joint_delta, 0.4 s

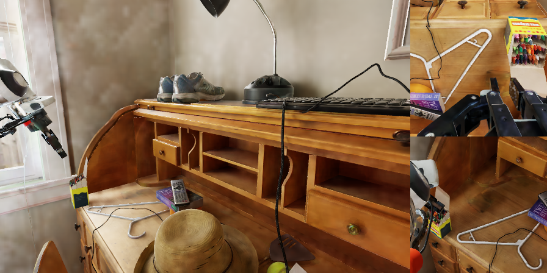R joints 5 10 25 -122 -40 142 72, 569 268 241, 40 -16 -91, 25 97 -6, 16. Camera 240 -654 469, 77 61 -20, 62 -79 -1

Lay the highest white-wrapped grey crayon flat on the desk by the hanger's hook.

R563620472590381510647501
